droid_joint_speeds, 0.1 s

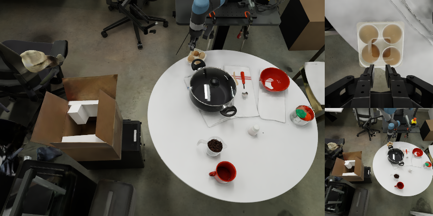R joints -227 -17 140 -214 -90 -111, 295 -127 106, 0 -1 -100, 90 -44 0, 20. Camera 1234 -305 1106, -47 0 -88, 0 100 0

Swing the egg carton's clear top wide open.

[-0.01, 0.01, 0.00, -0.04, -0.01, 0.00, 1.00]
